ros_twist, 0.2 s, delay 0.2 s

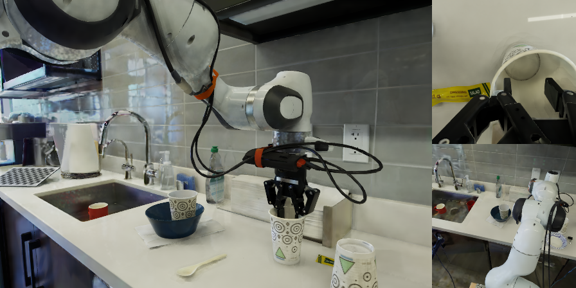R 695 -106 92, -1 1 -100, 11 99 1, 40. Camera 102 -410 343, 74 67 -10, 67 -74 -2

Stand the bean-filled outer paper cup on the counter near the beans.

twist: {linear: {x: 0.000, y: 0.005, z: 0.155}, angular: {x: 0.00, y: 0.00, z: 0.00}}
gripper: {position: 0.040}
